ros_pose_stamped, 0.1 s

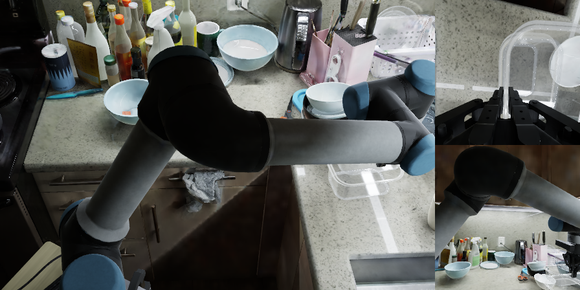R 613 -404 168, 11 8 -99, 80 59 14, 7. Camera -271 -400 1013, 63 32 -71, 45 -89 0
pose: {position: {x: 0.6127, y: -0.4042, z: 0.1682}, orientation: {x: 0.449, y: 0.891, z: 0.061, w: 0.032}}
gripper: {position: 0.0068}

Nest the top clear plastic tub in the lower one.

pose: {position: {x: 0.6127, y: -0.4043, z: 0.1640}, orientation: {x: 0.449, y: 0.891, z: 0.062, w: 0.032}}
gripper: {position: 0.0002}
